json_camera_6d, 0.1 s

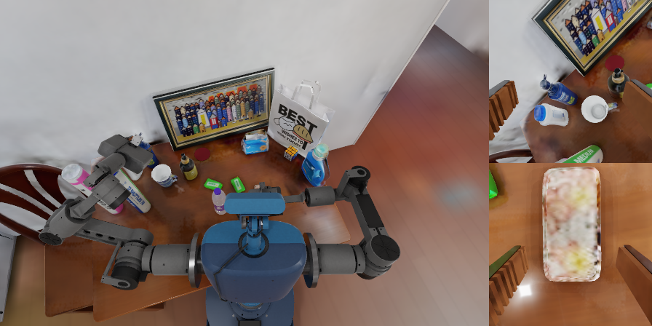R 84 155 1244, -3 17 98, 99 -10 5, 57. L -372 -69 916, 2 -36 93, 85 49 18, 68. Camera 1219, 0 -50 -87
{"right": {"position": [0.084, 0.155, 1.244], "rotation": [-0.103, -0.980, 0.169, 0.994, -0.096, 0.046], "gripper": 0.057}, "left": {"position": [-0.372, -0.069, 0.916], "rotation": [0.524, -0.792, -0.313, 0.852, 0.494, 0.176], "gripper": 0.068}}

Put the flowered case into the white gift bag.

{"right": {"position": [0.083, 0.158, 1.244], "rotation": [-0.098, -0.979, 0.178, 0.995, -0.091, 0.047], "gripper": 0.056}, "left": {"position": [-0.371, -0.069, 0.916], "rotation": [0.525, -0.792, -0.313, 0.851, 0.494, 0.176], "gripper": 0.068}}
